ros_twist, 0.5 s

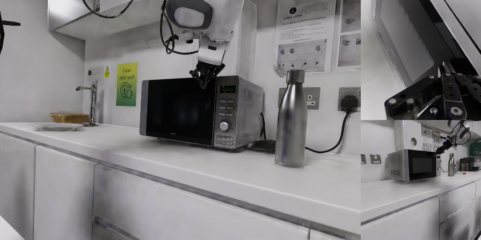R 620 -81 224, 61 53 -59, 79 -48 39, 0. Camera -28 -469 131, 80 59 -4, 60 -80 5

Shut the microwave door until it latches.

twist: {linear: {x: -0.001, y: -0.001, z: -0.001}, angular: {x: 0.01, y: 0.00, z: 0.01}}
gripper: {position: 0.000}
